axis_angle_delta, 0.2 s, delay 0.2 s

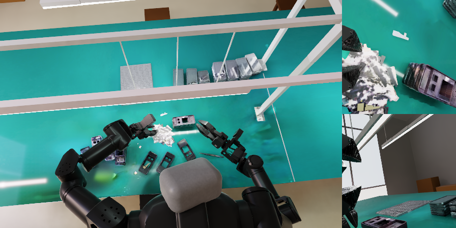R 443 -132 176, 72 69 9, -7 20 -98, 39. L 485 117 30, 31 -47 -83, -89 -46 -7, 22. Camera 59 43 1290, 38 -2 -93, -9 -100 -1

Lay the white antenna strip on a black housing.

right position: 0.0 0.0 0.0; gripper: 4.0
left position: 7.7 -2.6 0.1; rotation: 0.11 0.21 -0.97 6.4
